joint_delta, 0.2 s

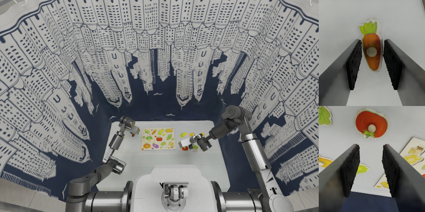R joints 12 98 -53 -98 -116 -35 104, 490 -156 79, 32 12 -94, -35 94 0, 26. L joints -122 -94 115 -81 -9 98 -6, 628 303 24, 23 -9 -97, -34 -94 0, 26. Camera -114 46 1277, 65 1 -76, 1 -100 -1

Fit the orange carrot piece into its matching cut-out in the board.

R497497498499494500502501 L500501501507499495504501
